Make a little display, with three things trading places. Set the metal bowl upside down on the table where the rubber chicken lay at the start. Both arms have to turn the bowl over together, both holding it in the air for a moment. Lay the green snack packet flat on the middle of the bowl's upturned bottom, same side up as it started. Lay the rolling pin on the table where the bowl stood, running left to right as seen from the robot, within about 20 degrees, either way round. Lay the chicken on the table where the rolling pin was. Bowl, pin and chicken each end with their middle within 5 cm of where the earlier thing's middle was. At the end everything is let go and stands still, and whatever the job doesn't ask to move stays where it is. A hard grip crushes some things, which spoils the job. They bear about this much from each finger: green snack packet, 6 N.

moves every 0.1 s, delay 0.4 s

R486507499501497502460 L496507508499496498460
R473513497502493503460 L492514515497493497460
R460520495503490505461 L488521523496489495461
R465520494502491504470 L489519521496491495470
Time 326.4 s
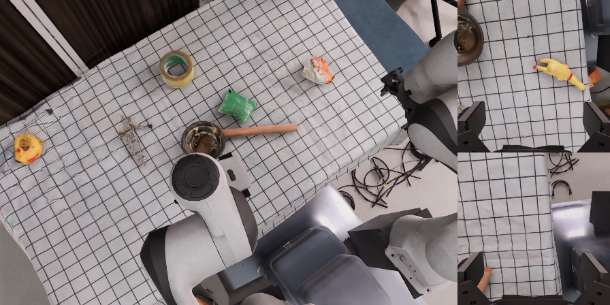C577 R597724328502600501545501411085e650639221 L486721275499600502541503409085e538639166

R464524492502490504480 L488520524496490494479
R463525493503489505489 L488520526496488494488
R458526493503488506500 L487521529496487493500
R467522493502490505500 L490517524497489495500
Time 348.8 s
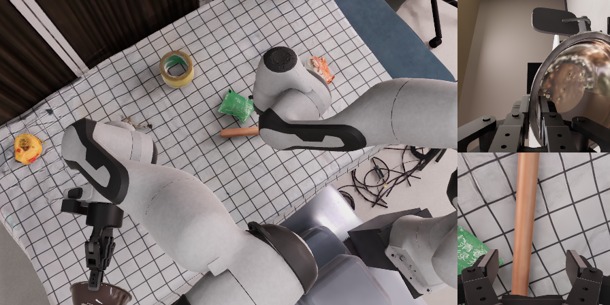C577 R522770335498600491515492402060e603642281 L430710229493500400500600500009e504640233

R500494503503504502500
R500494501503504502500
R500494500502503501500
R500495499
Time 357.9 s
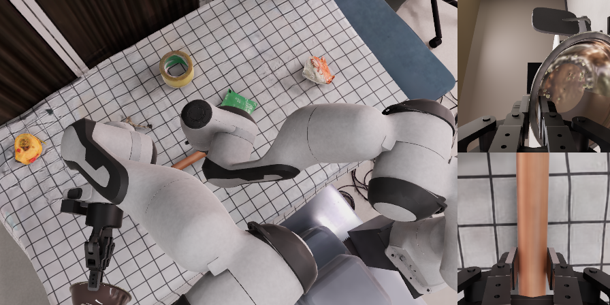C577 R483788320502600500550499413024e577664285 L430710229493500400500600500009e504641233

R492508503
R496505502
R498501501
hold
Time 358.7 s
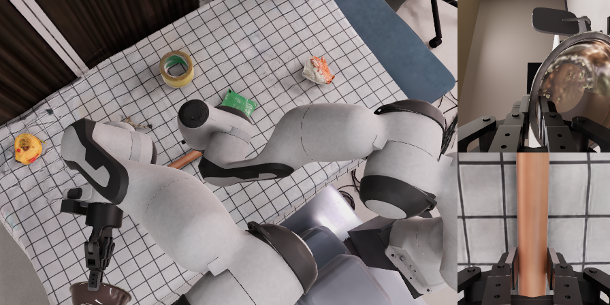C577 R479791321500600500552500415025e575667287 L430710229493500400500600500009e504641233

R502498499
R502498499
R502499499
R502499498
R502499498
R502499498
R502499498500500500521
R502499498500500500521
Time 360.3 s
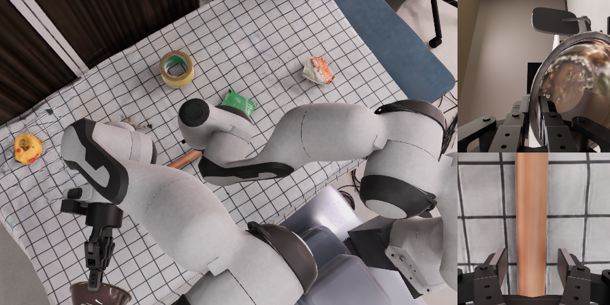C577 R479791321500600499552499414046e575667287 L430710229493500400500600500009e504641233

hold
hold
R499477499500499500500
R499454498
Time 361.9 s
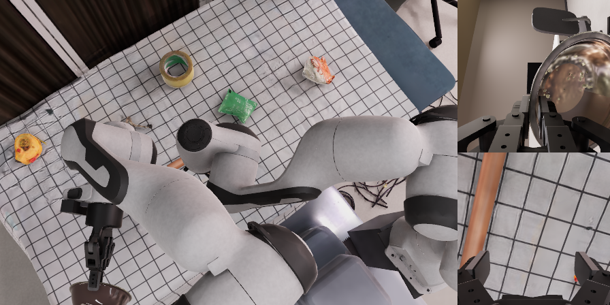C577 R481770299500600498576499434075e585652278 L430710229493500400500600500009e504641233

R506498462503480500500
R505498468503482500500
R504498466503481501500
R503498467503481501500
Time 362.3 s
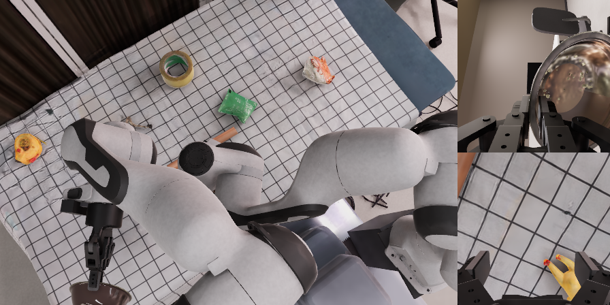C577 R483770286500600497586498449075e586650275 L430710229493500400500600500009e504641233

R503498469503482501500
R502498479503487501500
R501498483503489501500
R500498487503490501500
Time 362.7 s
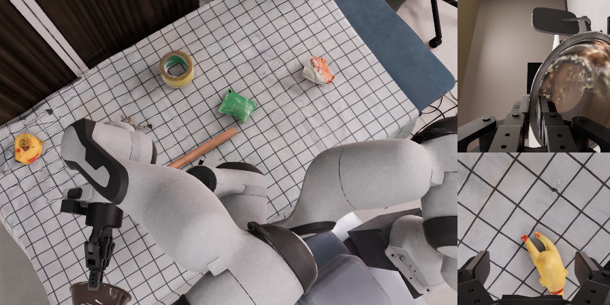C577 R485770275501600497594498466075e587648272 L430710229493500400500600500009e504641233

R499498488503491500500
R499498488503492500500
R498498490503493501500
R499498491503493501500
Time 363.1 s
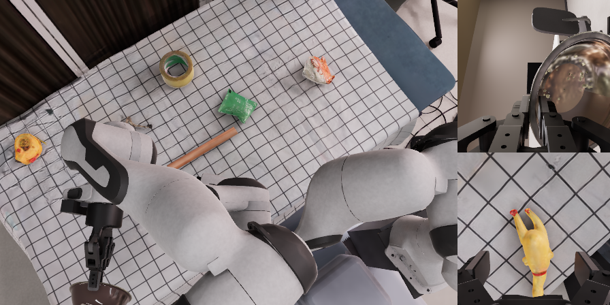C577 R486770266501600497598499478075e588647269 L430710229493500400500600500009e504641233

R498498493503494501500
R498497493502494501500
R498497493502494501500
R497497496502495501500
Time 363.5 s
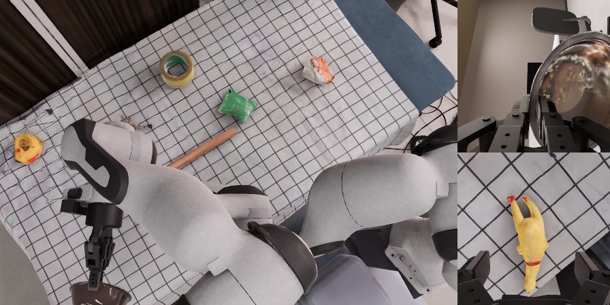C577 R487771262501600498599499485075e588646268 L430710229493500400500600500009e504641233

R497498498502497500500
R496498501503498500500
R496498501503498500500
R496498502503498500500
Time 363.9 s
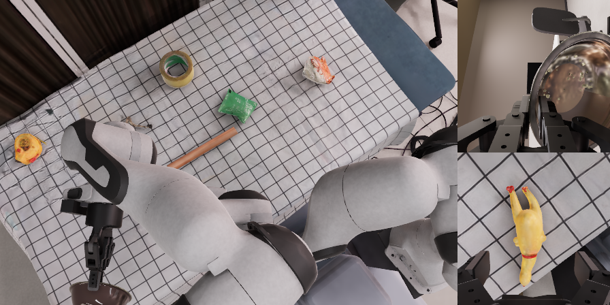C577 R487770259501600498599499490075e588646268 L430710229493500400500600500009e504641233

R496498502
R496498502
R497498502
R497498503
R497499502
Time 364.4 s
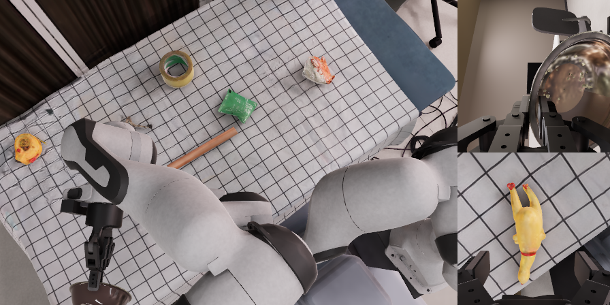C577 R487770258501600498600499492075e588646267 L430710229493500400500600500009e504641233

R498499502
hold
hold
hold
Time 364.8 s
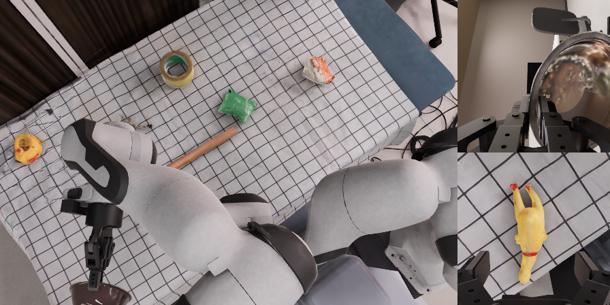C577 R487770259500600500600500494075e588646267 L430710229493500400500600500009e504641233

R500502499
R500502499
hold
hold
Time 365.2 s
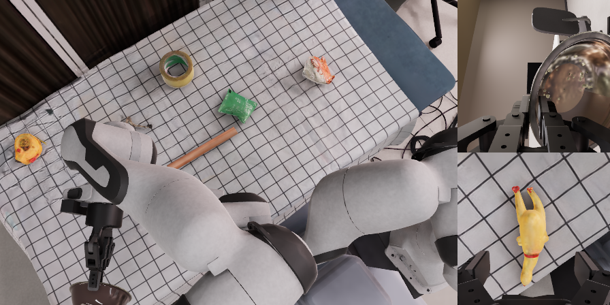C577 R486769259500600500600500493075e588646267 L430710229493500400500600500009e504641233

hold
hold
R498517501
R497531502
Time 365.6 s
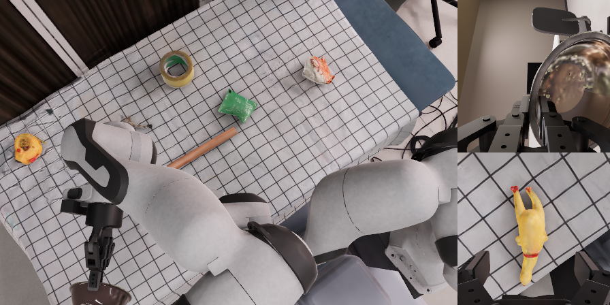C577 R487770259501600500600499493075e588646267 L430710229493500400500600500009e504641233

R496534502
R494537501
R493534500
R492529500498500503500
R492521499498499503500
R492517499499500503500
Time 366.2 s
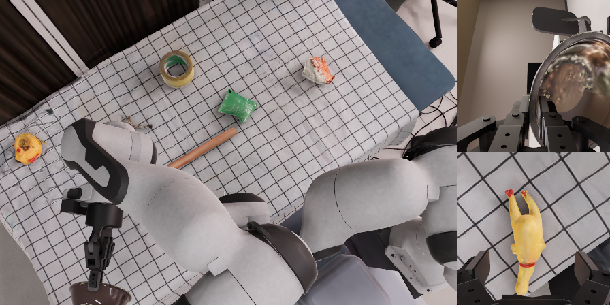C577 R488776260503600501600498493075e585648268 L430710229493500400500600500009e504641233

R492514499
R492513498
R493512498
R493512498
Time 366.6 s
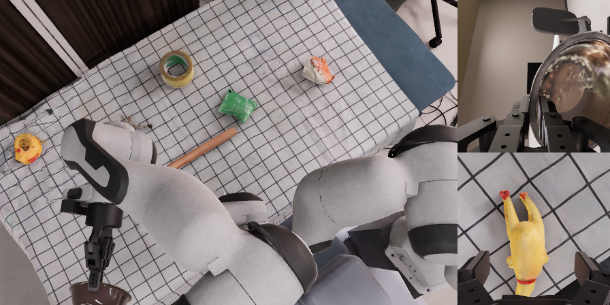C577 R488784260503600500600497493075e581652270 L430710229493500400500600500009e504641233

R493511499
R493511499
R493509499
R494506499
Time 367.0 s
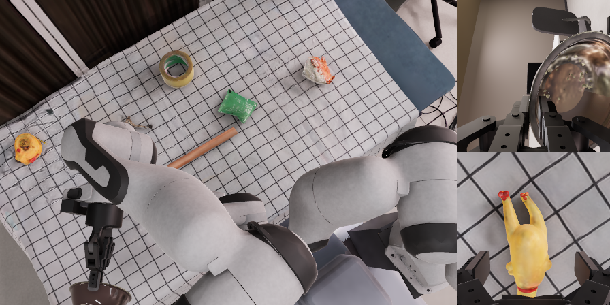C577 R487788260503600501600497493075e579654270 L430710229493500400500600500009e504641233

R494503499
R494502499
R494501499
R494501499
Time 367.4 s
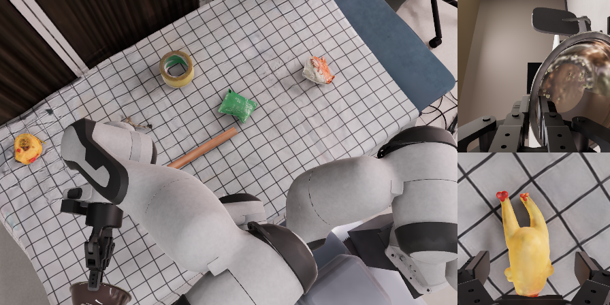C577 R487791260503600501600497493075e578655270 L430710229493500400500600500009e504641233

R495501499
R497501499
hold
hold
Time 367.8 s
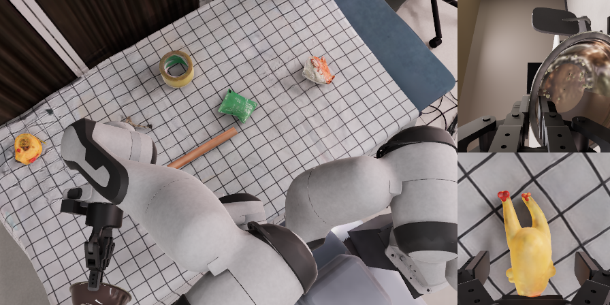C577 R487791260502600501600498493075e577656270 L430710229493500400500600500009e504641233

hold
hold
R500500500500500500460
R500500500500500500460
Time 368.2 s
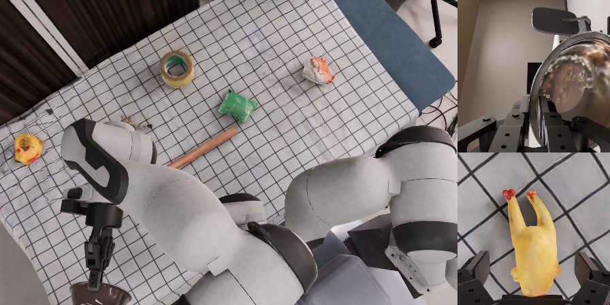C577 R486791260500600500600500493075e577656271 L430710229493500400500600500009e504641233

R500500500500500500460
R500500500500500500460
R500500500500500500460
R500500500500500500460
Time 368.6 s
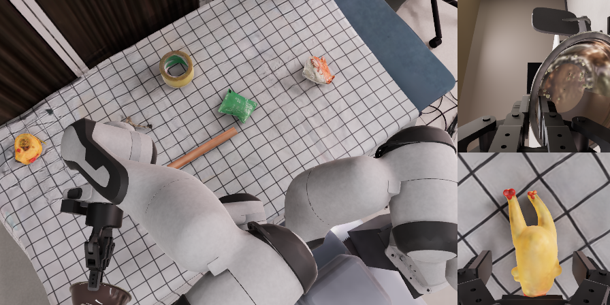C577 R486791260500600500600500493066e577656271 L430710229493500400500600500009e504641233

R501500500500500500466
R501501500500500500467
R501501500500500500467
R501501500500500500467
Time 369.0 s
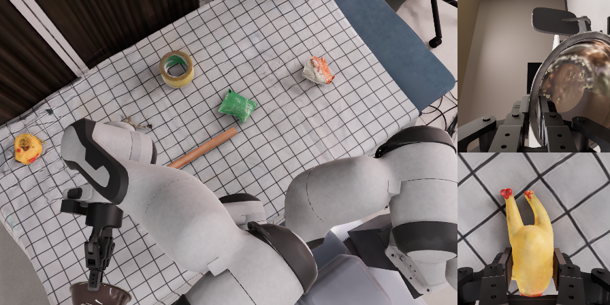C577 R485791260500600500600500493034e577656271 L430710229493500400500600500009e504641233

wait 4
R502477501
R502453503
R510436516500504499490
R521425528499507499490
R530438538499509498490
R538457542499509498490
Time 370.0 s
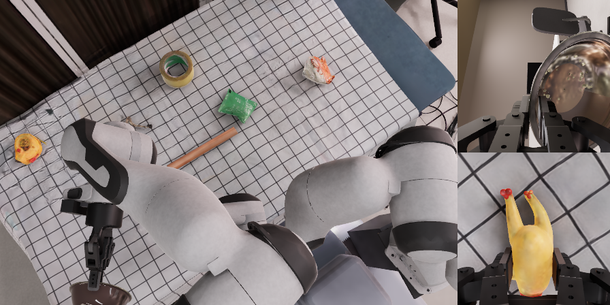C577 R485790260500600500600501493032e578655270 L430710229493500400500600500009e504641233

R543476541498509497490
R538488528498507497490
R537493527498507498490
R535493528498507498490
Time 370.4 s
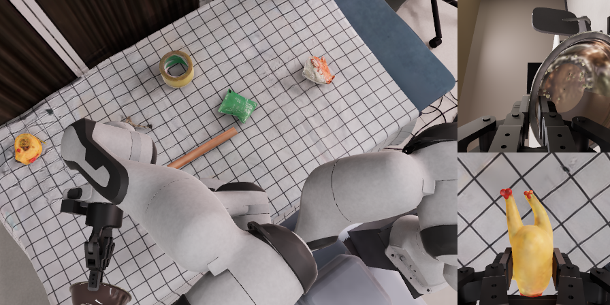C577 R485774269498600501599502484032e586648270 L430710229493500400500600500009e504641233

R535491533498509499490
R529490528498507500490
R529490530498507501490
R530490530498508501490
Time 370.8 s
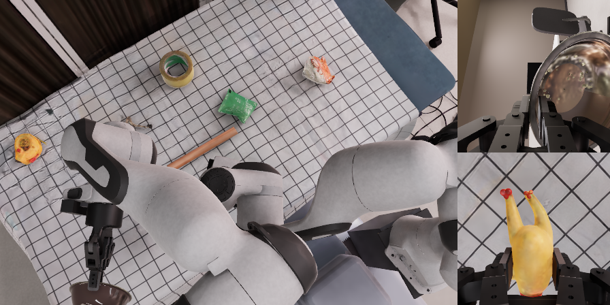C577 R494772280500600502597500474032e592644271 L430710229493500400500600500009e504641233

R533490534498509501490
R529490527499507501490
R529490528499507501490
R529491529499507501490
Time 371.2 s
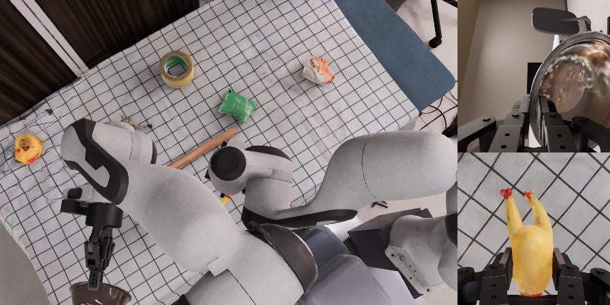C577 R500772291501600501594499465032e595643272 L430710229493500400500600500009e504641233

R531491532498508501490
R527491526498507501490
R528491528498507501490
R528491529498508502490
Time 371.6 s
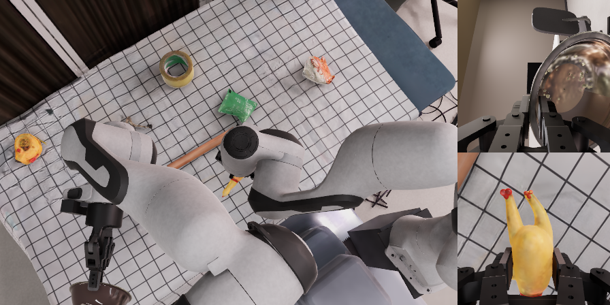C577 R506772301501600501590499456032e598641273 L430710229493500400500600500009e504641233

R530491532498509502490
R526492525498507502490
R527495526499507501490
R527498526499507501490
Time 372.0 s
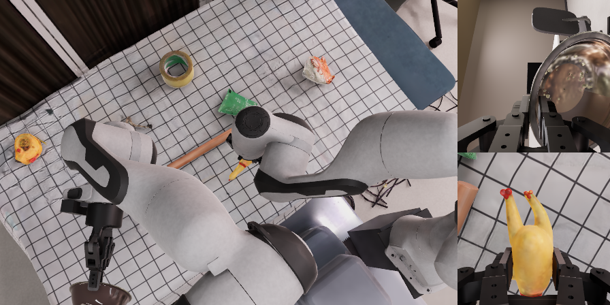C577 R513772312502600501585499447032e601641275 L430710229493500400500600500009e504641233

R528501530498508501490
R523500522498506502490
R519511518498505502490
R514522512498504502490
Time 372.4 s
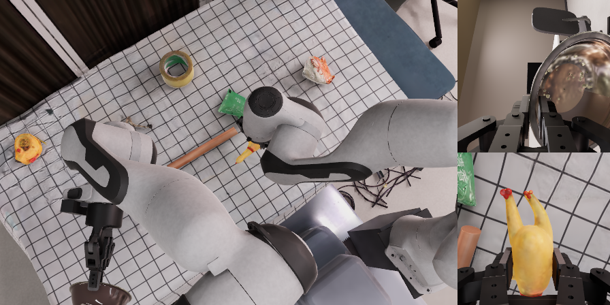C577 R519772323501600501579500439032e603640277 L430710229493500400500600500009e504641233

R512529510498503501490
R509526507498503501490
R506524504
R503520501
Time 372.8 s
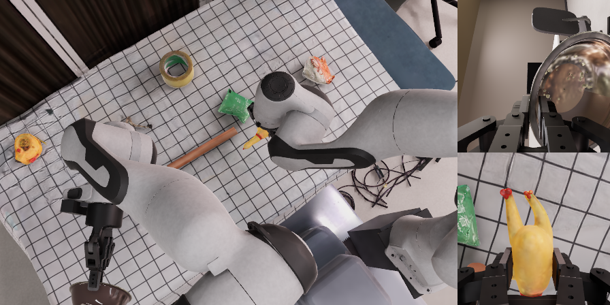C577 R525774331501600502574500433032e604641279 L430710229493500400500600500009e504641233

R502517500
R501515500
R501512500
R501510500
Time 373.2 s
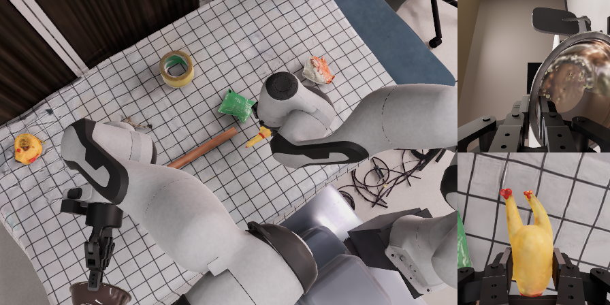C577 R528782334501600501572500431032e601644283 L430710229493500400500600500009e504641233

R501509500
R501508501
R500508501
R500506501
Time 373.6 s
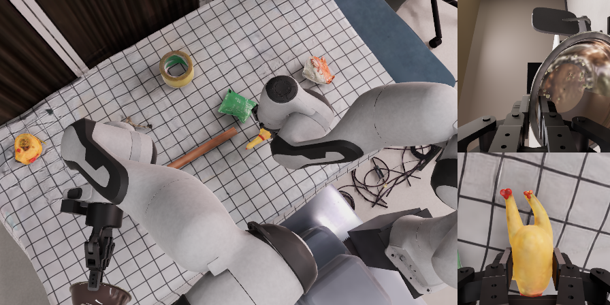C577 R528787334500600500572500431032e599646286 L430710229493500400500600500009e504641233

R499503500
hold
hold
hold
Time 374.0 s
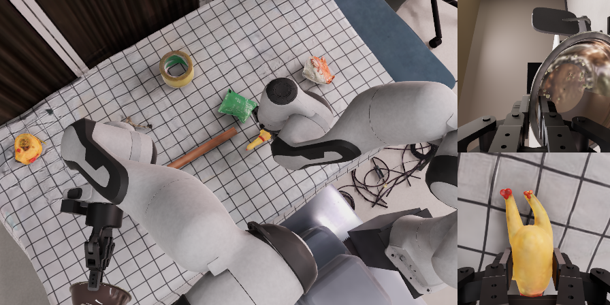C577 R528790334500600500572500431032e598647287 L430710229493500400500600500009e504641233

hold
hold
hold
hold
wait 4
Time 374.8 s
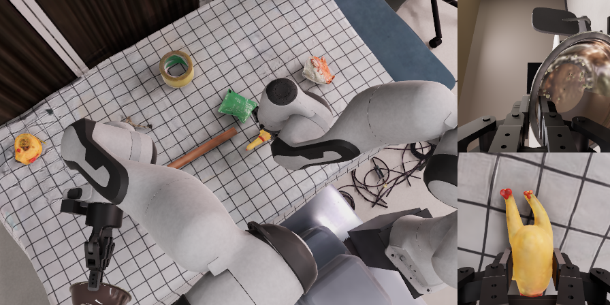C577 R528791334500600500572500431032e598648287 L430710229493500400500600500009e504641233

R500500499499500500529 L512508505500497500492
R501500499499500500529 L524516510500494500492
R501500500499500500529 L527518512500493500492
R501485501499501500522 L529520515498493501492
R501470501499501500513 L528521516497492502492
R501456501499502500500 L529522517497491503492
